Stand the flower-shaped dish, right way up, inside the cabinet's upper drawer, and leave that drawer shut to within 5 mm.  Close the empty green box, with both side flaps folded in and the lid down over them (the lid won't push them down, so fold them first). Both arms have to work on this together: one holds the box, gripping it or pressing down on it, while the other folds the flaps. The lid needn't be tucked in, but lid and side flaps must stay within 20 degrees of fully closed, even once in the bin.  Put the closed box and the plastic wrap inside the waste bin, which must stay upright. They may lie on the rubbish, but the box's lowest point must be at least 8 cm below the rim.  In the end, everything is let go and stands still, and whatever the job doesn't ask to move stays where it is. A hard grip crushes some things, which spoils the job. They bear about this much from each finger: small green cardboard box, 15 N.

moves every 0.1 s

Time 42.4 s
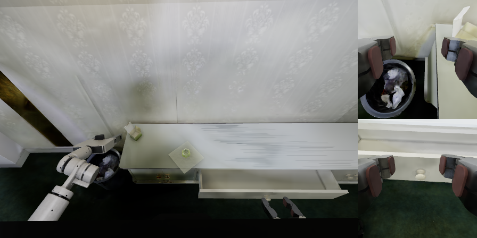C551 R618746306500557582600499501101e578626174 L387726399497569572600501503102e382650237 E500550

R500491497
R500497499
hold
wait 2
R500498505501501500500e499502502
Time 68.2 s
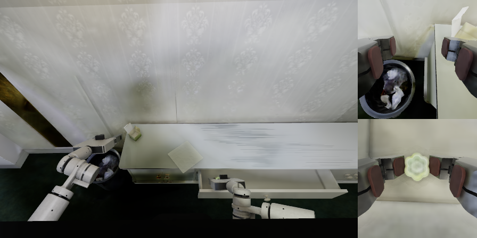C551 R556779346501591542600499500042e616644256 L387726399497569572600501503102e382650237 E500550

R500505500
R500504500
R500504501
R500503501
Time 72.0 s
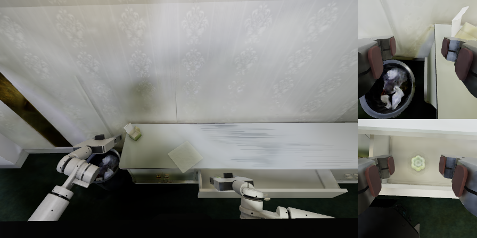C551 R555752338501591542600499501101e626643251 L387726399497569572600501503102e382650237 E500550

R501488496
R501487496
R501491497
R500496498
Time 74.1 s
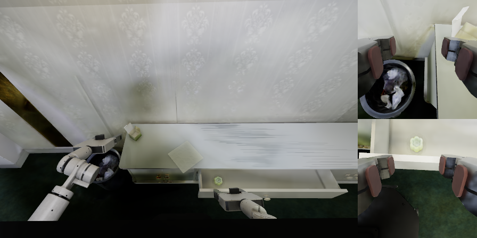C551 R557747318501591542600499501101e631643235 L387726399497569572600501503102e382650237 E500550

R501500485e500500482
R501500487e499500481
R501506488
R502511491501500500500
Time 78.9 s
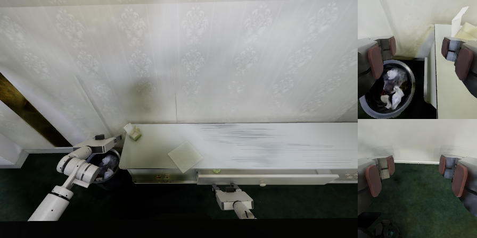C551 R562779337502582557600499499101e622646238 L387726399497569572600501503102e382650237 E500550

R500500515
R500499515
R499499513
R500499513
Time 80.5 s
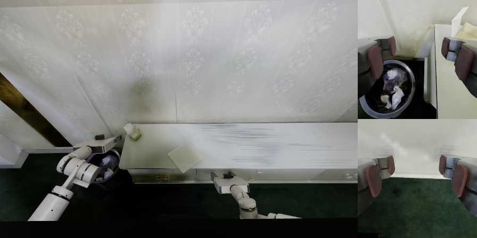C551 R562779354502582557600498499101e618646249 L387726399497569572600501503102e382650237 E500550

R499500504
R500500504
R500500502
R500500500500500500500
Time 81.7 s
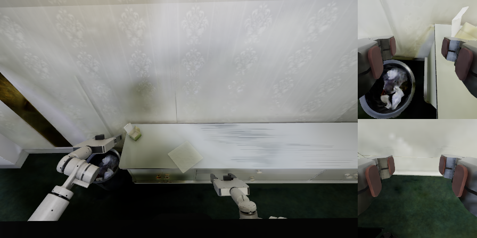C551 R560777350502582557600499499101e619646247 L387726399497569572600501503102e382650237 E500550

R499495490
R499492490
R499491490
R499491490
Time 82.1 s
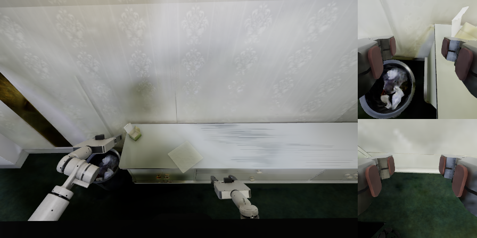C551 R560773346502583556600499499101e621645244 L387726399497569572600501503102e382650237 E500550

R499492491
R498492492
R499491491
R499490490
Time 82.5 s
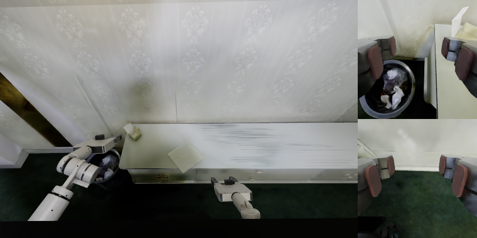C551 R559769342502583556600499499101e623645241 L387726399497569572600501503102e382650237 E500550

R499490491
R499492492
R499497496
hold
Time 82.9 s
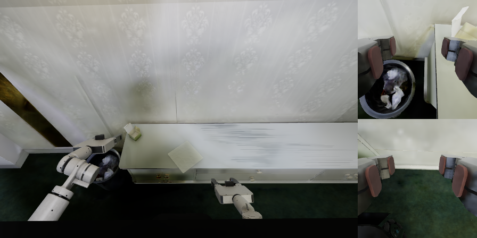C551 R559767340502583556600499499101e625645239 L387726399497569572600501503102e382650237 E500550

hold
hold
L499501500499498499500e501500503
L497504500497494496500e505500510
L495505501494488493500e510500519
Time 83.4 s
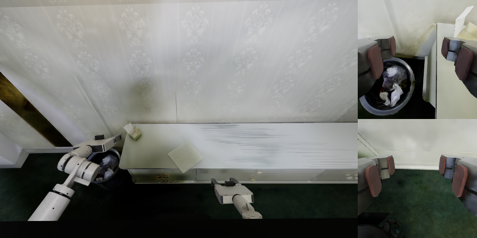C551 R559767340502583556600499499101e625645239 L386727398495572569599498510102e384650240 E500550

L496506499491482490500e515499529
L499504497490478488500e519498535
L501499495490475487500e521495538
L505495492489474488500e522493541
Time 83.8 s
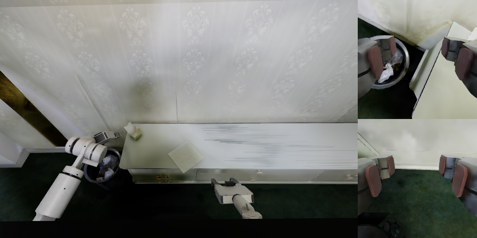C551 R559767340502583556600499499101e625645239 L385730395487584553588485545102e391649254 E500550

L508490489489474489500e523490542
L511486486490475490500e522488539
L513483485491477491500e520487535
L512482486493481493500e517488529
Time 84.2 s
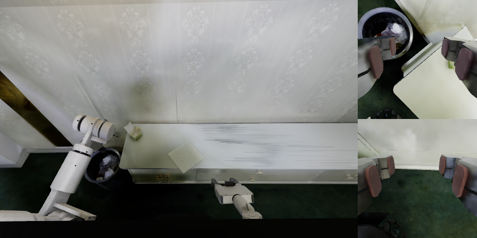C551 R559767340502583556600499499101e625645239 L389724388484593534563483576102e400645269 E500550

L510484490495485496500e512490522
L506490494497491498500e507493514
L502496498499497499500e503497506
hold
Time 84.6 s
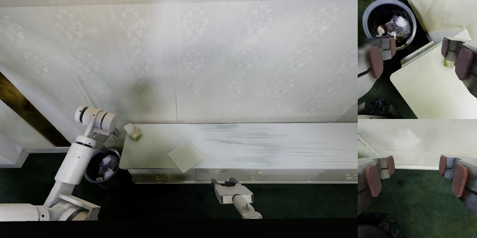C551 R559767340502583556600499499101e625645239 L391721385484595528554485583102e403642274 E500550

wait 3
B500495500
B500490500
B500485500
B500482500
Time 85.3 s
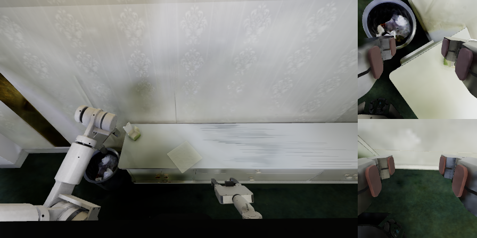C551 R565766339501583556600499501101e632644240 L396721382483595528553485584102e410642271 E500550

B500481500
B500481500
B500481500
B500481500
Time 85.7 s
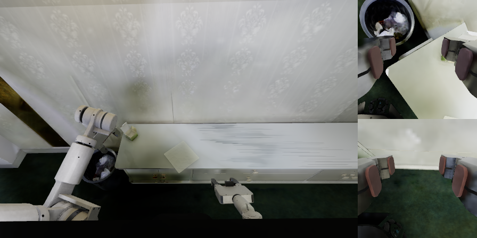C552 R562767340502583556600499499101e627645239 L394721386484595528554485583102e406642275 E500550

B500481500
B500481500
B500481500
B500481500
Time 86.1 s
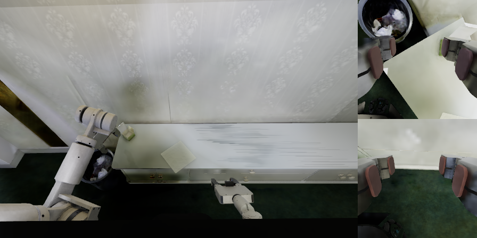C551 R561767340501583556600499499101e627645239 L392721385484595528554485583102e405642273 E500550

B501481500
B501481500
B501481500
B501481500
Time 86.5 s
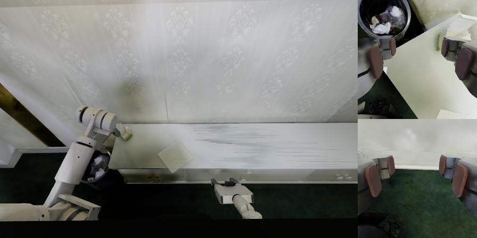C551 R564766341501583556600499500101e631644242 L396720385483595528553485583102e409641274 E500550

B501481500
B501480500
B501485500
B501490500
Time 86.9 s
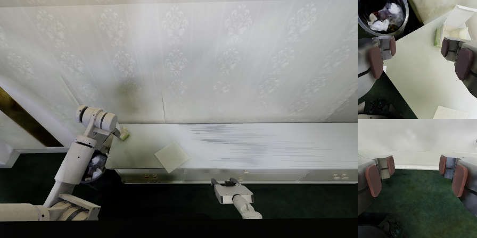C551 R563766341502583556600499499101e629644241 L395720386484595528554485583102e407642275 E500550

B501495500
hold
hold
L506501502499501500500e501499503
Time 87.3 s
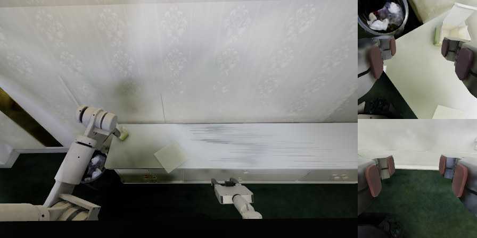C551 R563766341502583556600499499101e629644241 L395720386484595528554485583102e407642275 E500550

L522505505499502501500e502496509
L540509508498503503500e504494514
L551513508497504505500e506490521
L553513508498504507500e508487524
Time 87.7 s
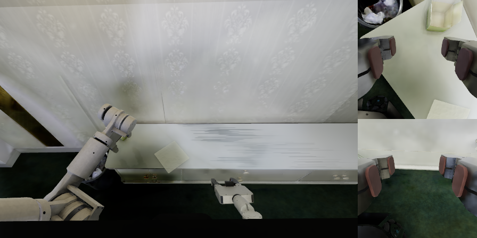C551 R563766341502583556600499499101e629644241 L412725389479595525557491582102e409638283 E500550

L546513506500503510500e509485525
L532512505502503513500e510483526
L515507508503502515500e511481526
L500500513506500516500e513479525
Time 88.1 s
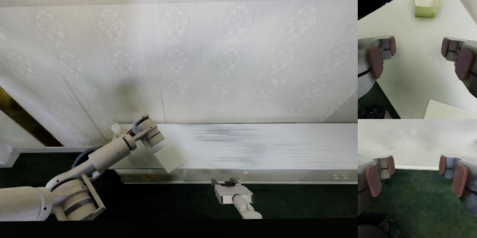C551 R563766341502583556600499499101e629644241 L424730392462588529559499581102e413631293 E500550

L488493516508500516500e511482521
L482488518509499514500e510484517
L482488517508499511500e508487512
L488491512504500507500e505492507
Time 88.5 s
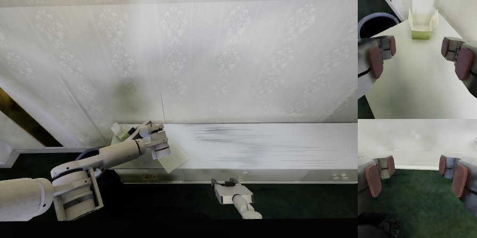C551 R563766341502583556600499499101e629644241 L417726398446576537558501581102e417625299 E500550

L496496505e502497503
hold
hold
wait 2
R499494500 L498502503
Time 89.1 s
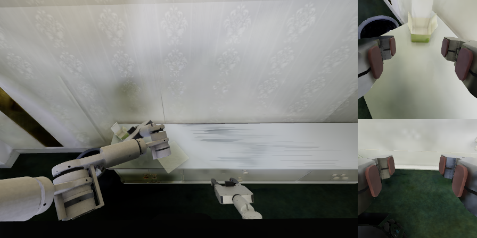C551 R563766341502582557600499499101e629644241 L417726399445575538558501581102e418624300 E500550

R499488500 L496504505
R498486500 L495505505
R498487500 L495505505501499500500e509501495
R498487501 L496505506e511501495
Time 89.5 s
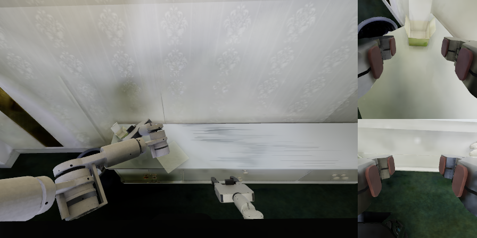C551 R562761342502582557600498499101e630644241 L415726402445574539557500582102e419623300 E500550

R498490500 L499506502
R499490500 L497505502
R498487500 L496505504
R498486501 L495505505
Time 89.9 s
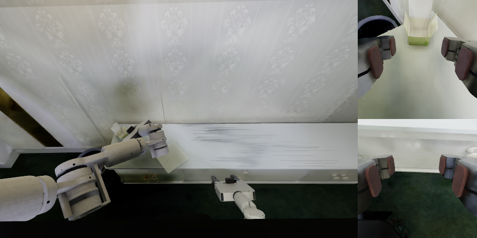C551 R561755342502582557600498499101e630644240 L413730403445574538557500582102e421622300 E500550

R498487501 L495506505
R498486500 L495506504
R498490500 L496504503
R498490500 L496504503e508495502
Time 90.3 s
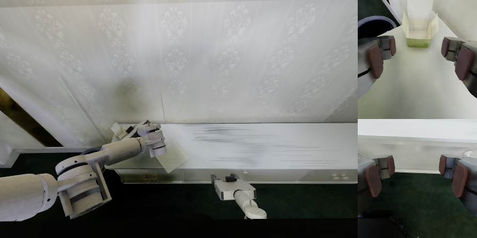C551 R561750342502582557600499499101e631644240 L411732405445574538557500582102e422621301 E500550

R498488500 L496506503e509494502
R498486501 L496507502e509492504
R498486501 L495506503e509490505
R498485501 L495504503
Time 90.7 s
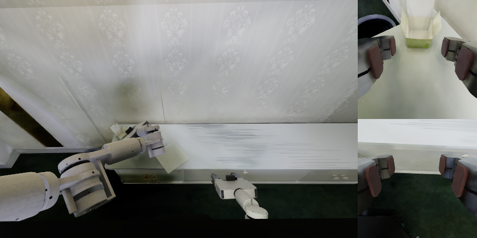C551 R555747340501582557600498501101e628646240 L404738403445575537556500583102e420621299 E500550

R498489500 L497504503
R498490500 L497504503
R498487501 L495504503
R498486501 L495505503
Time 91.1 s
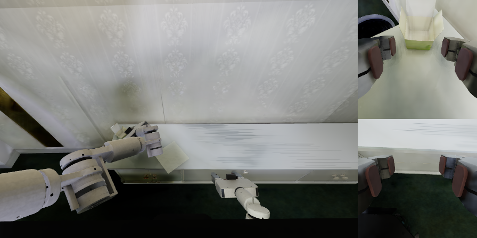C551 R555742340501583556600498501101e628646240 L402741404445575537556500583102e423618300 E500550

R498488500 L496504503e515486507
R498489500 L497503503
R498490500 L499507499e508490507
R499492501 L497502502e506493506
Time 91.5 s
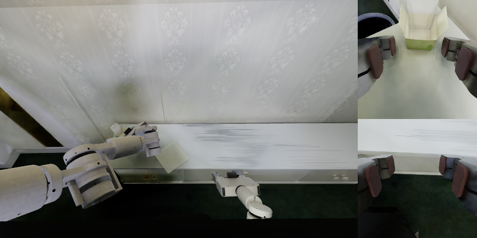C551 R560735341502583556600498499101e631644240 L406740408445575538557500582102e431612305 E500550

R498494501 L499499505
R499494500e498501492 L500499502
R499494500e497501491
R499494500
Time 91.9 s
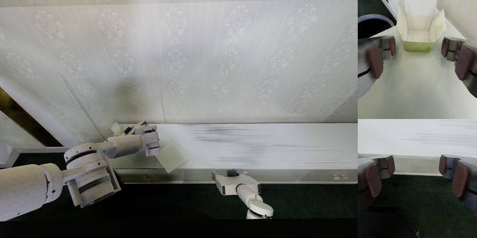C551 R559732342502583556600498499101e630644239 L406739409445575538557500582102e432611306 E500550

R499495500
R499496500
R499496500
R499496500e497501493
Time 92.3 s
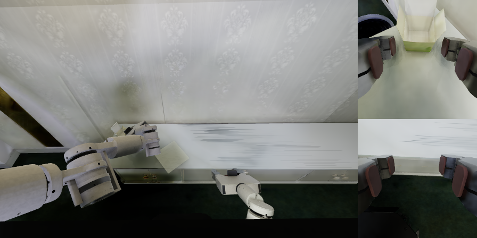C551 R559730342502583556600498499101e629644239 L406739409445575538557500582102e432611306 E500550

R499496501e497501491
R499498499
R499498500
R500498500
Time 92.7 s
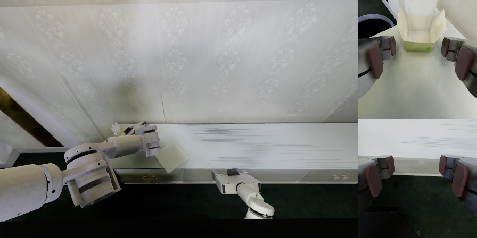C551 R559729342502583556600498499101e628645237 L406739409445575538557500582102e432611306 E500550

R500497500
R500497500e497501492
R499498500e496501491
R499499499
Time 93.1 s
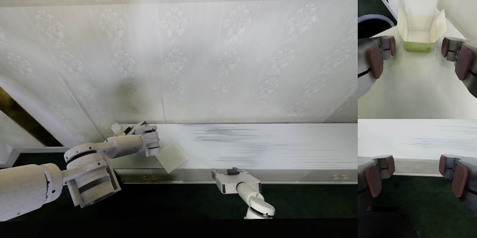C551 R559728342502583556600498499101e626645236 L406739409445575538557500582102e432611306 E500550

R500498500
R500498500
R499498500
R500498500e496501492
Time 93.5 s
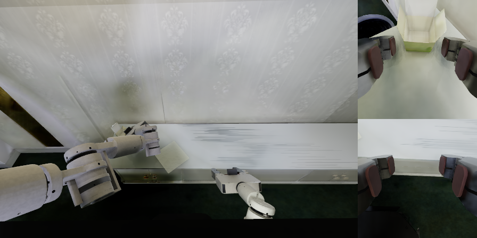C551 R559727342502583556600498499101e626645235 L406739409445575538557500582102e432611306 E500550

R500498501e496501490
R499499499
hold
hold
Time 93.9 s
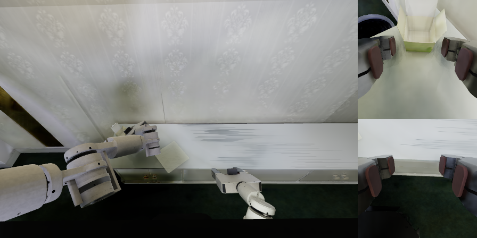C551 R559726342502583556600498499101e625646234 L406739409445575538557500582102e432611306 E500550

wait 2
L500500500500500500495
L500500500500500500495
L500500500500500500492
L500500500500500500492
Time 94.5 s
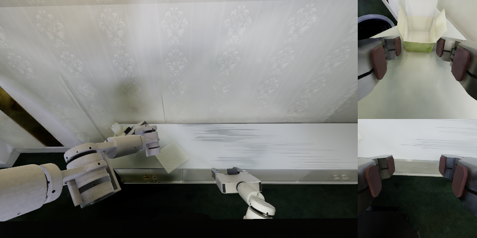C551 R558726342502583556600498499101e625646234 L406739409445575538557500582086e432611306 E500550

L500501500500500500492
L500501500500500500492
L500500500500500500492
L500500500500500500492
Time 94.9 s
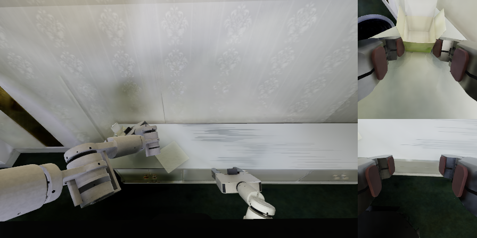C551 R558726342502583556600498499101e625646234 L406739409445574538557500582067e432611306 E500550

L500500500500500500496
L500500500500500500492
L500500500500500500510
hold
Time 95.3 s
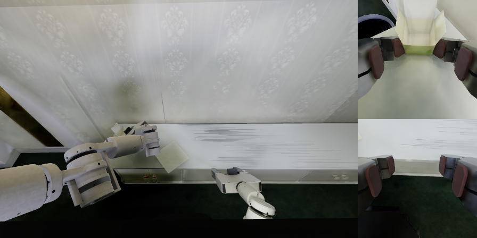C551 R558726342502583556600498499101e624646234 L406739409445574538557500582054e432611306 E500550

L500501500500500500507
hold
hold
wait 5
L500494500
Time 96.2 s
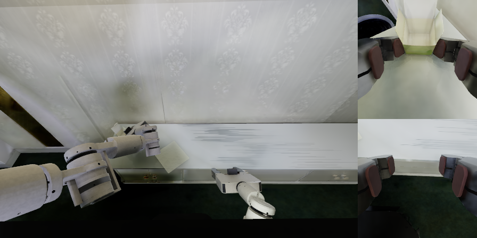C551 R558726342502583556600498499101e625646234 L406739409445574538557500582054e430612306 E500550

L500488500
L501489500e469528491
L500490499
L499488500
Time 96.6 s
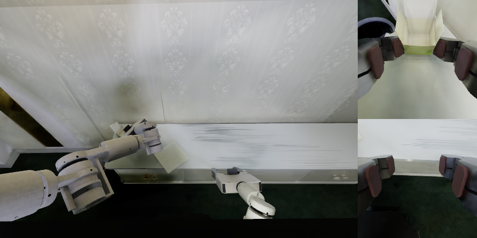C551 R558726342502583556600498499101e624646234 L406733409445574538557500582054e422619303 E500550

L500489500
L500495500
hold
hold
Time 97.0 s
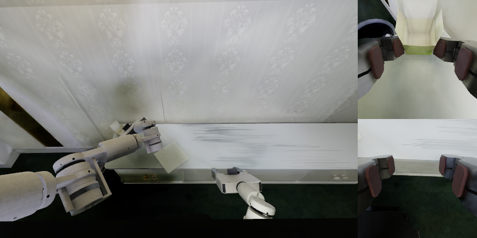C551 R558726342502583556600498499101e624646234 L406731409445574538557500582054e420620303 E500550

hold
L501500501e499501499
L505501501499504500500e498503498
L511502502498508501500e494508495
L517504503497510501500e497507495
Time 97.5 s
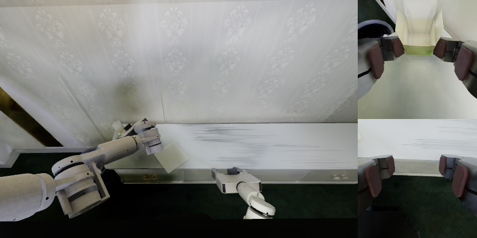C551 R558726342502583556600498499101e624646234 L409732410447575540562502579054e419622301 E500550

L523504503496513502500e496509493
L528504503496516502500e493512490
L532504501496519502500e489515487
L535503499496520503500e489516485
